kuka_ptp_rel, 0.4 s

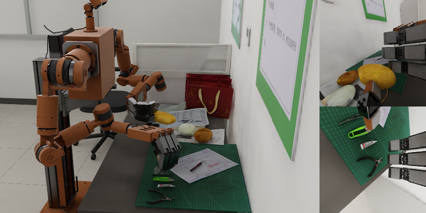R joints 88 -76 -123 -116 -77 67 63, 383 -377 105, 0 -1 -100, -14 99 -1, 54, tips -134 -49 134, -154 -111 132, -132 -141 130, -108 -166 117. L joints -89 -57 -71 115 -102 -87 -19, 297 122 127, 96 -20 -22, -8 -90 43, 38, tips -131 60 130, -145 116 124, -106 130 125, -83 155 114. Camera 517 -1776 866, -10 93 -34, 99 10 0

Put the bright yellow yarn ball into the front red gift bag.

R: GRIP(53.2)
L: PTP_REL {A1 -0.30, A2 -0.50, A3 -1.84, A4 -0.95, A5 -1.68, A6 1.35, A7 -2.00}
L: GRIP(37.3)
